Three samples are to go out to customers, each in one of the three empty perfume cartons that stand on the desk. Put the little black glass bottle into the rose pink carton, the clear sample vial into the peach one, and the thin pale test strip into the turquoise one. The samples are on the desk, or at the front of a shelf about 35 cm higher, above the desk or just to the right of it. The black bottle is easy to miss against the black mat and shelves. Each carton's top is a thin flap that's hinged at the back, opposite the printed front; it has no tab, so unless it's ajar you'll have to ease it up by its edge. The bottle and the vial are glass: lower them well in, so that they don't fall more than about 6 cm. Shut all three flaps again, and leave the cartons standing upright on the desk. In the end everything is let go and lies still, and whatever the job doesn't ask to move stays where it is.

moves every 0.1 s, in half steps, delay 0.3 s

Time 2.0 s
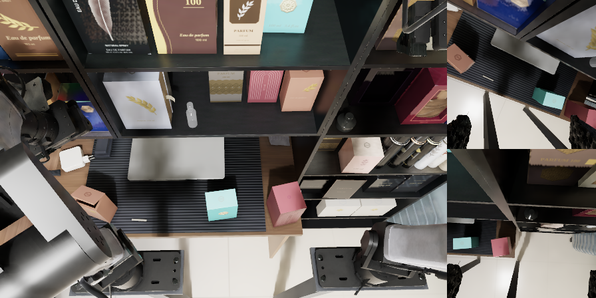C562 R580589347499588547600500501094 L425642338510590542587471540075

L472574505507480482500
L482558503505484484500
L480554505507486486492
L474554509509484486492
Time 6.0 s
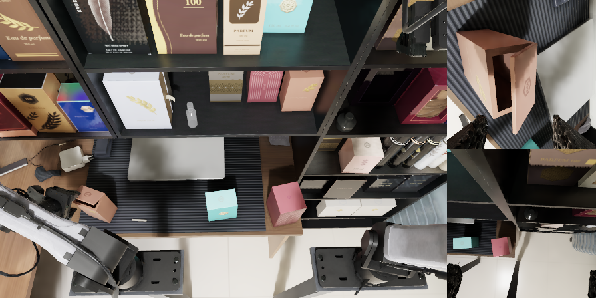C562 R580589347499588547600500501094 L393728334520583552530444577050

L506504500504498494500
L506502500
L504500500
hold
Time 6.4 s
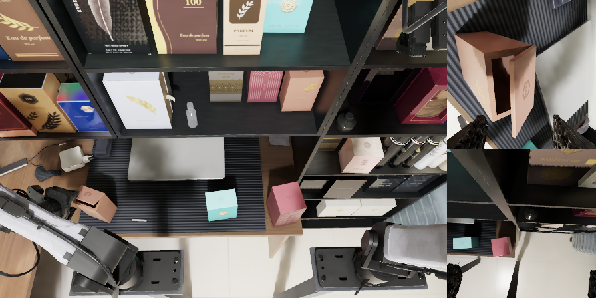C562 R580589347499588547600500501094 L393728334520582553530443577050

hold
hold
hold
L502508500
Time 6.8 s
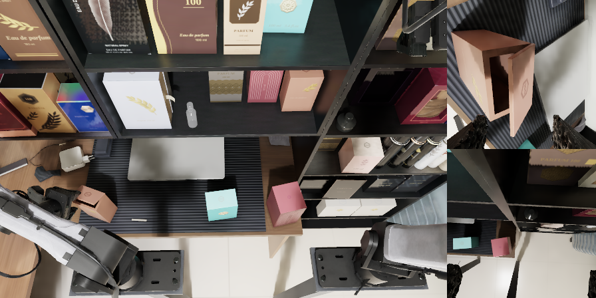C562 R580589347499588547600500501094 L393728334521581555529441576050

L502514502
L504530506
L503542512
L507538524
L508530532
L512502547
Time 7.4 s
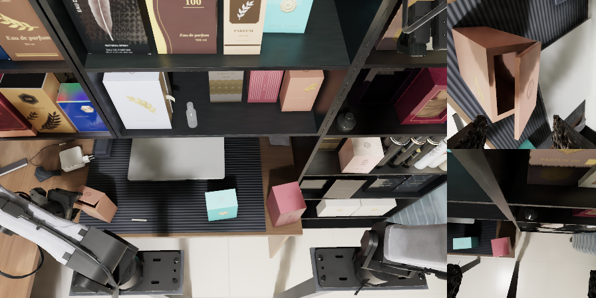C562 R580589347499588547600500501094 L394732334522581554527441576050

L513482557
L515464561
L513450561
L507446558
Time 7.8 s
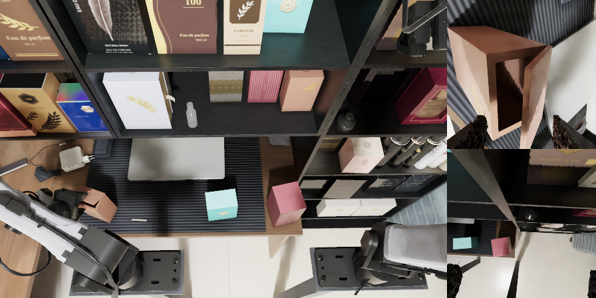C562 R580589347499588547600500501094 L396736337522581554526441577050

L493448560502498508500
L487456553502498510500
L490464546502500510500
L490466538500500510500
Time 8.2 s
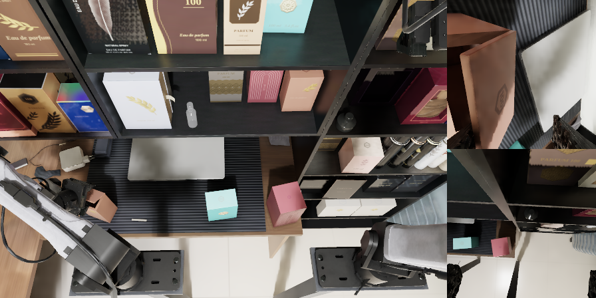C562 R580589347499588547600500501094 L401733344525581554525441577050

L488468537501500512500
L488470539501502512500
L488472539503502512500
L488472539503502512500
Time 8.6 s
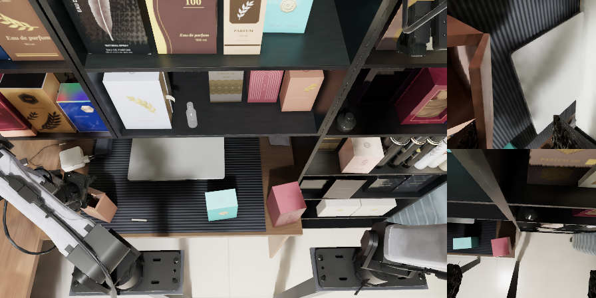C562 R580589347499588547600500501094 L402732348525581553523441578050

L484472537503502512500
L482472533503502514500
L478472531503502514500
L479472529503502514500
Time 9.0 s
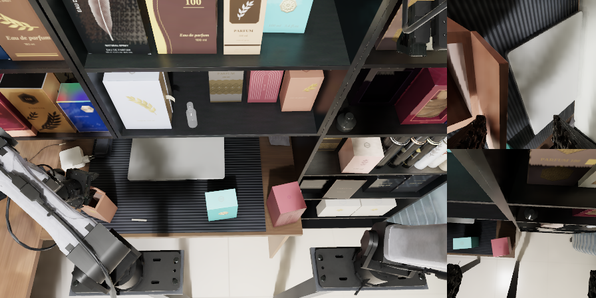C562 R580589347499588547600500501094 L404732350525581553523442578050

L479472529503502514500
L479472527503504514500
L479474525503504512500
L483480517504502510500
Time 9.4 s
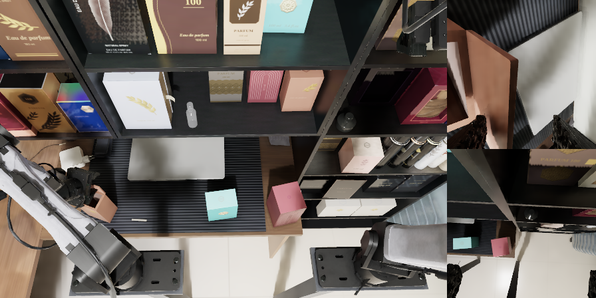C562 R580589347499588547600500501094 L404732351525581553523442578050

L492492506
hold
L508506492
L508506492
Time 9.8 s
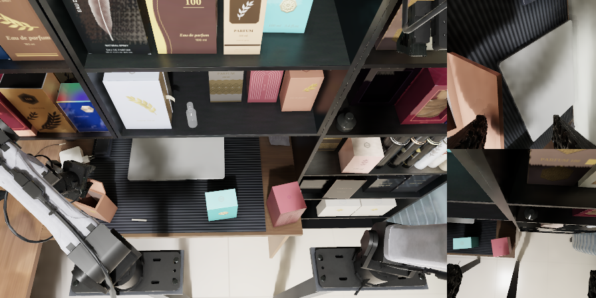C562 R580589347499588547600500501094 L401728355521581554527442577050

L508506492
L506506494
L506504494
L506504496
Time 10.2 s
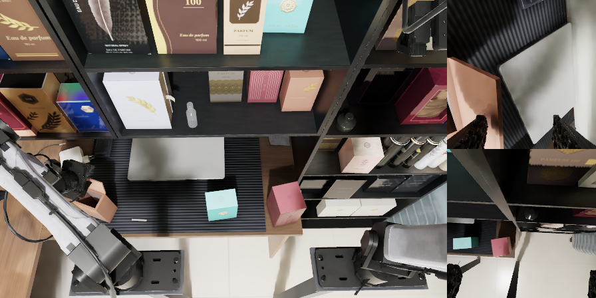C562 R580589347499588547600500501094 L400728355520581554528442577050

L506504496
L504504496
L502504496
L502504496
L502504498
L502504498
L502504498
L502504498
L502504498
L502502498
L495490480
L490476463
L492458450502502502500
L491438445504502508500
L517414477511508525500
L550402508516514539500
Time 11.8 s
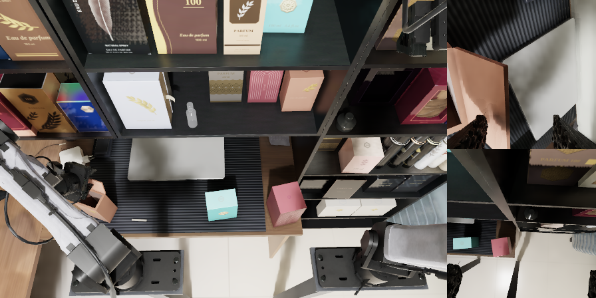C562 R580589347499588547600500501094 L402728352522582553528443577050

L571398531522518551500
L576400550523520559500
L561396561527514563500
L547390568533508566500
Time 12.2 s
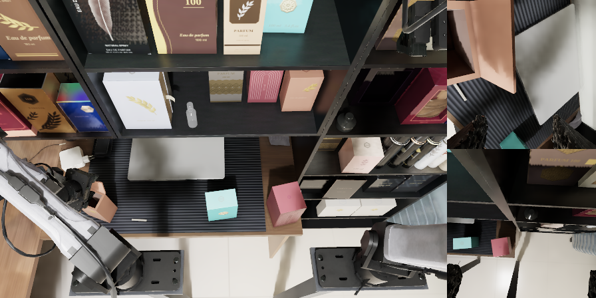C562 R580589347499588547600500501094 L408719343519583552531444577050

L545384570537504566495
L549382568537502564495
L551378569537500560500
L555376567537498558500
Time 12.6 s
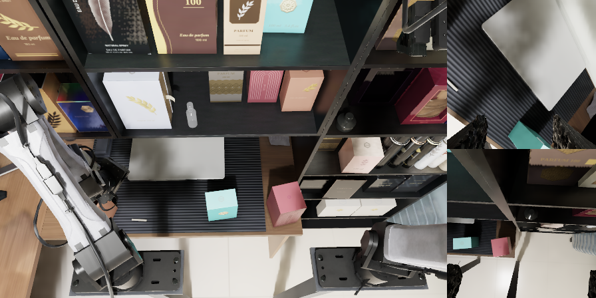C562 R580589347499588547600500501094 L432706346508584553560453565049

L557376561537496556500
L561380555535494554500
L562386543531494554500
L563396531525492553500
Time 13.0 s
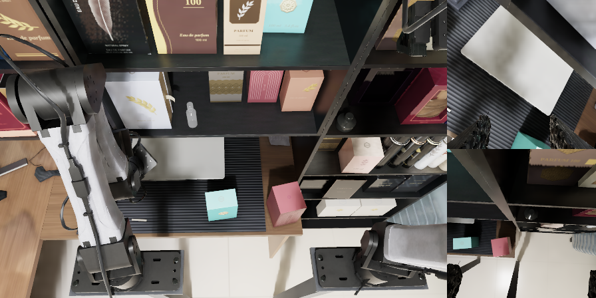C562 R580589347499588547600500501094 L448692352495578563580466549046

L563400527521490553495
L566398533523492553495
L558404533522492549500
L550414532520492547500
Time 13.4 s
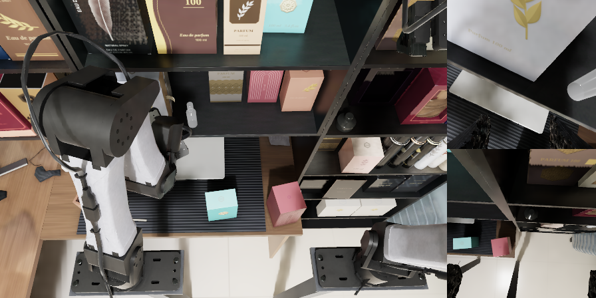C562 R580589347499588547600500501094 L466676358484564575592481535045

L524440533514490535500
L504460532511490523500
L491480530507490512500
L491492526506492508500
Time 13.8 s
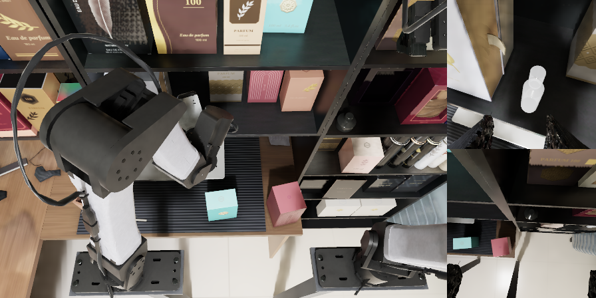C562 R580589347499588547600500501094 L481664364476552582596497529041

L495494524506492506500
L495490528508492504500
L494486532510492500500
L494488534510492500500
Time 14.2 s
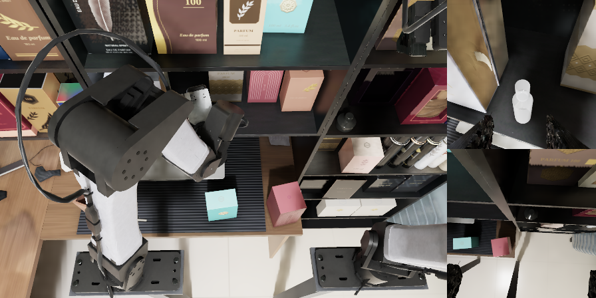C562 R580589347499588547600500501094 L483663366474550583596502529041

L492486532510492498500
L493482530512492497500
L495476528512492497500
L495476526512494497500
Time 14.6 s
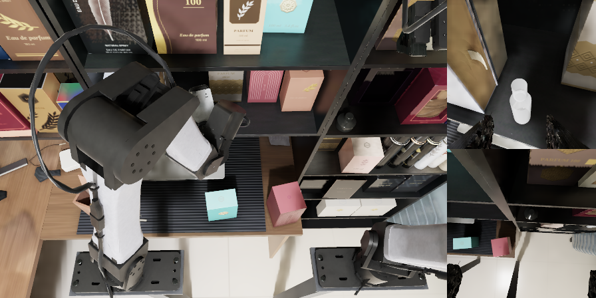C562 R580589347499588547600500501094 L483665367473551582596505529041

L495476526512494497500
L495478524512494497500
L497480522512494497500
L497486514508496498500
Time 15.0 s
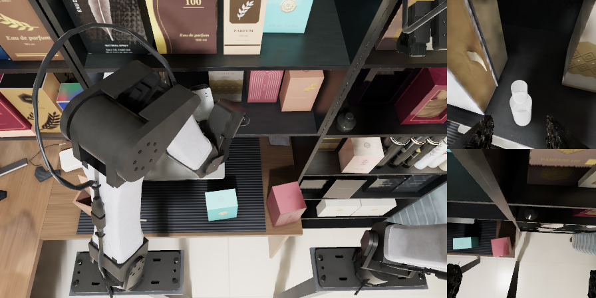C562 R580589347499588547600500501094 L483665368472550582596505529041

L496492506506496500500
L496496502
hold
hold
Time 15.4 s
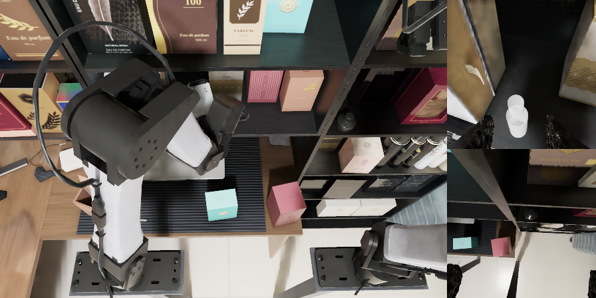C562 R580589347499588547600500501094 L483663371472547584595502531041

hold
hold
hold
L498508506
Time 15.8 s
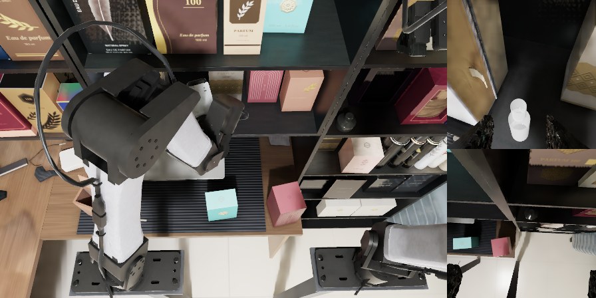C562 R580589347499588547600500501094 L482662371471546584595502532041

L495516512
L493526520
L491528524
L497524524
L501518522500506494500
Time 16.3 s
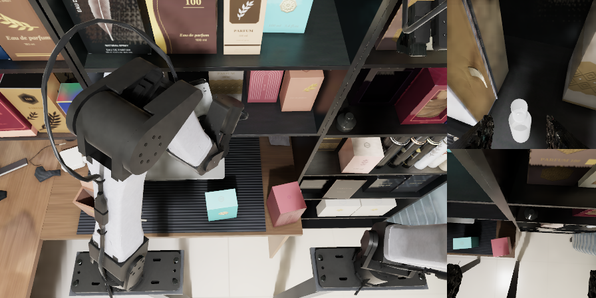C562 R580589347499588547600500501094 L481664372470546583594503533041

L507514520500506494500
L507514518500506494500
L509512514500506496500
L507512512500506496500
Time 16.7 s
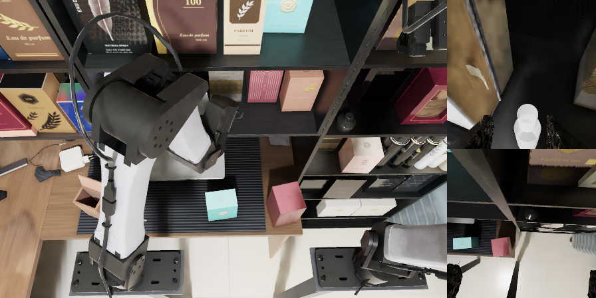C562 R580589347499588547600500501094 L479668375468546583594504535041

L505512512498506496500
L506512510498506496500
L506510508498506496500
L508506502498506496500
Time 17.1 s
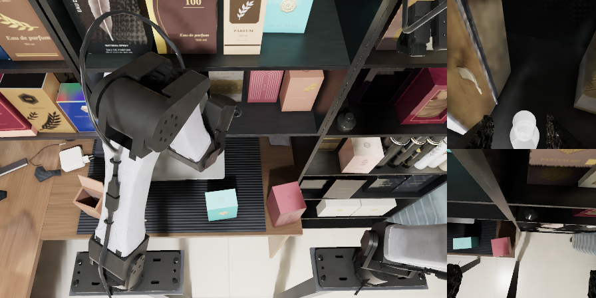C562 R580589347499588547600500501094 L479670377468546583594503534041

L510502500498506496500
L508502500498506496495
L508502500498506496495
L508502500498506496492
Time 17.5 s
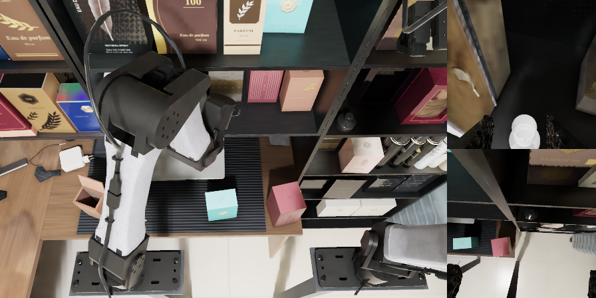C562 R580589347499588547600500501094 L479671378468546583594503534041

L508502500498506496492
L508502500498506496492
L506502500500504496492
L504500500500502498492
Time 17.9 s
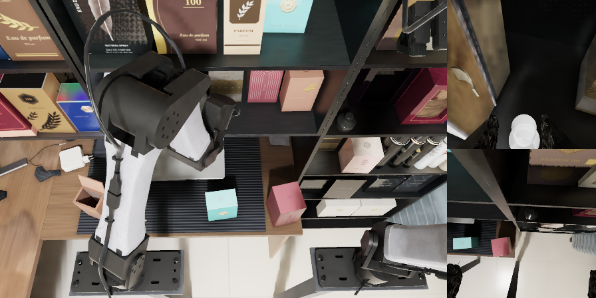C562 R580589347499588547600500501094 L479671378468546583594503534032

L502500498500502498492
L498500498500500500492
L498500498500500500492
L498500496500500500493
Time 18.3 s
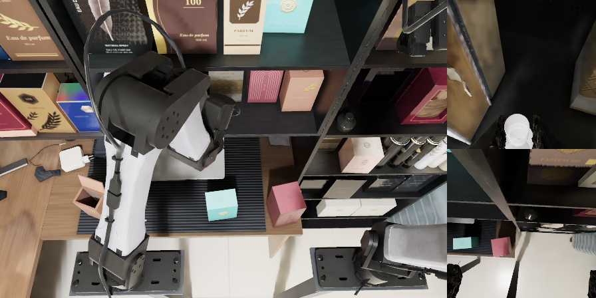C562 R580589347499588547600500501094 L480671378471546584595502532020

L498500496500500500495
L498500496500500500495
L496500496500500502506
L496500498
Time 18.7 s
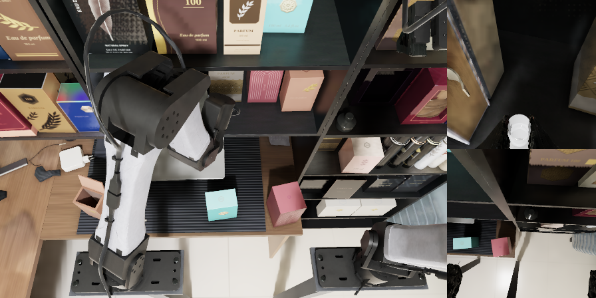C562 R580589347499588547600500501094 L480671378471547584595501532015

L498500498
hold
hold
L502474502504498498500
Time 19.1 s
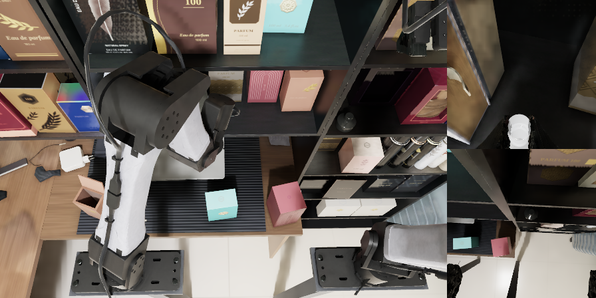C562 R580589347499588547600500501094 L480671378471546584595501532015

L506448504508498494500
L495446476508498494500
L485454447506498496500
L483476441
L475492441502494498500
L473492443504494494500
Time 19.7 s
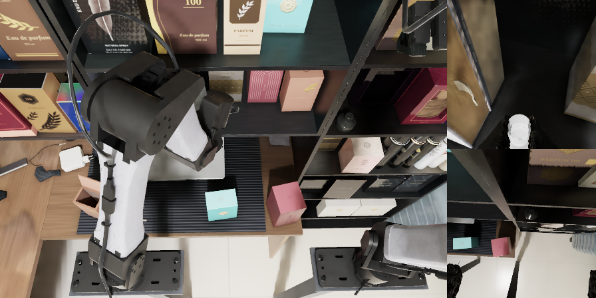C562 R580589347499588547600500501094 L479666376472545585595499531015

L471488445506492492500
L460494458509486488500
L451502476509480486500
L441514479507476486500
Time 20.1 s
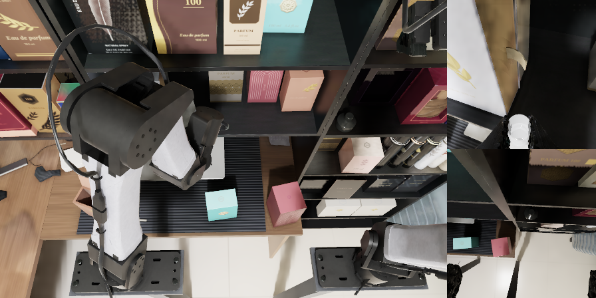C562 R580589347499588547600500501094 L472668365470548582595503532015

L431526483503474486500
L429538481501474486500
L431546481497474486500
L456532490501482488500
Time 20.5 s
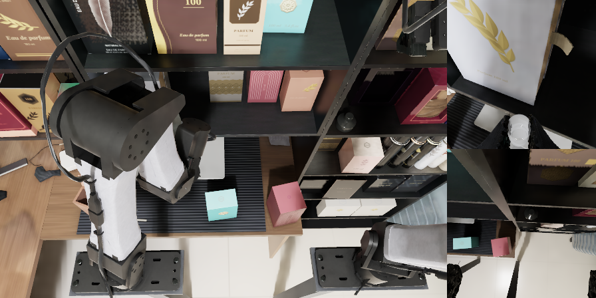C562 R580589347499588547600500501094 L464669359465549580592500540015

L458530492501484486500
L452534490501484486500
L437546483497478486500
L457536488499484488500
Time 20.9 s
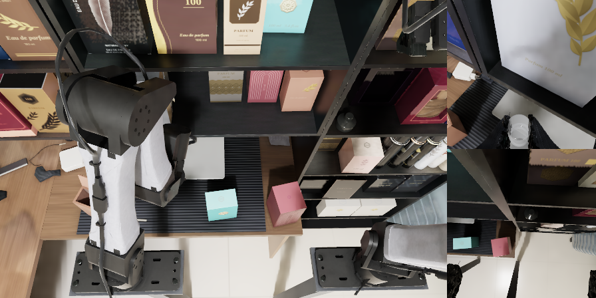C562 R580589347499588547600500501094 L452675355457553573586499552015

L460534492501486488500
L454536492501484486500
L437546485497480486500
L456534492498486490500
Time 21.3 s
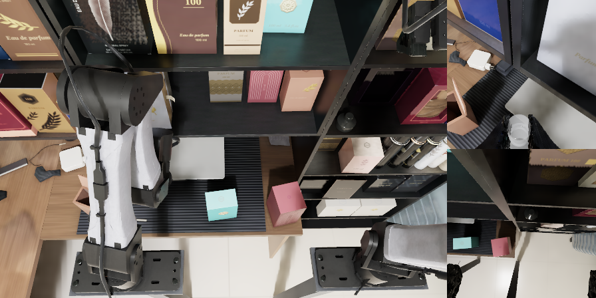C562 R580589347499588547600500501094 L443681352451557566579497561015

L460532498500488490500
L456534502500486490500
L440544499499482488500
L454534502500488492500
